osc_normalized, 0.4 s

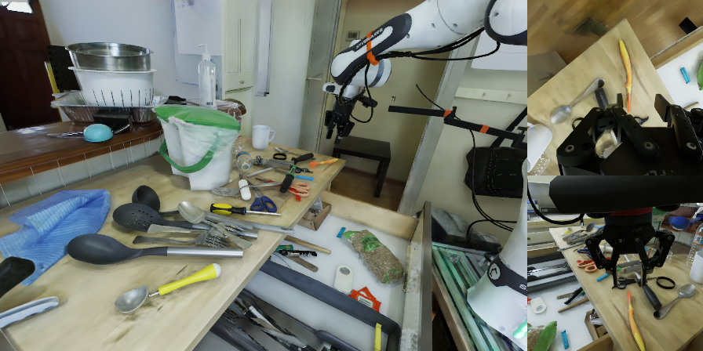R 440 -455 113, 12 -6 -99, -63 77 -12, 51. Camera 465 543 410, 21 -87 -44, -96 -26 5

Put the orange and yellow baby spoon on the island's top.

[0.000, -0.002, -0.001, 0.000, 0.000, 0.000, -0.15]
